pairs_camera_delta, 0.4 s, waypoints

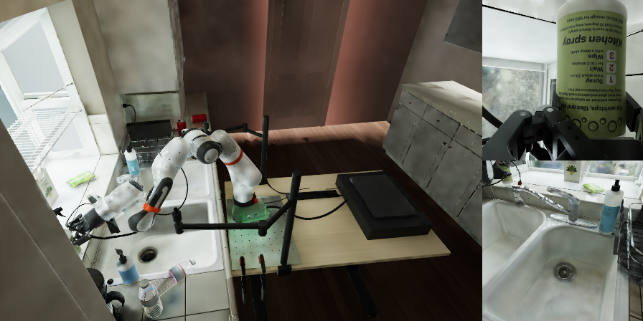R -693 317 1088, -77 61 -18, 56 50 -66, 59. Camera 1090, 0 -81 -59

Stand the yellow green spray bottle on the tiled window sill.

position x=-14 y=+6 z=-5 rotation rx=-2.5 ry=-0.5 rz=+1.6 grip=-15
